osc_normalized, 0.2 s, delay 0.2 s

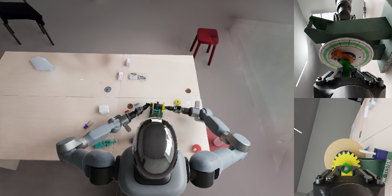R 490 -120 116, 18 98 -2, 20 -5 -98, 24. L 509 13 115, 58 -81 6, 10 -1 -100, 19. Camera -116 27 1247, 52 0 -85, 2 -100 1

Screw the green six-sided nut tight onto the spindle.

[0.001, 0.000, -0.003, -0.010, 0.001, -0.007, 0.25, 0.002, -0.001, -0.001, 0.000, 0.000, 0.000, 0.39]
